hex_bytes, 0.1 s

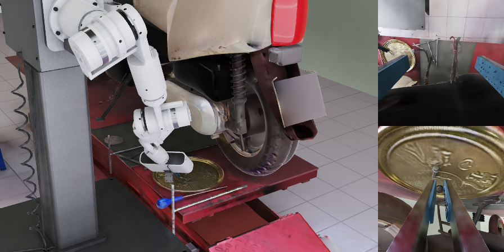R -32 987 1795, 31 69 65, -94 13 32, 10. L -305 611 2080, -2 100 -4, -58 2 81, 94. Camera 1036, 0 41 91, 100 0 0

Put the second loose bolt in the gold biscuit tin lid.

82580D8117FE80781CFEE800800800800800800000
